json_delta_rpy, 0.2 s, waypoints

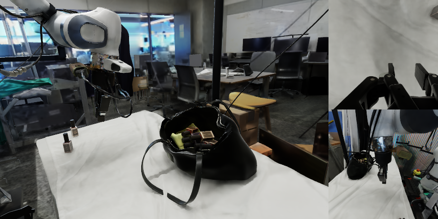R 474 199 164, -21 6 -98, 9 100 4, 37. Camera 317 -473 397, 51 80 -32, 83 -55 -4

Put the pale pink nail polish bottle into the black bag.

{"arm": {"position": {"x": -30.6, "y": 35.0, "z": -4.2}, "rotation": {"roll": -0.9, "pitch": 6.4, "yaw": -2.5}, "grip": 0.43}}
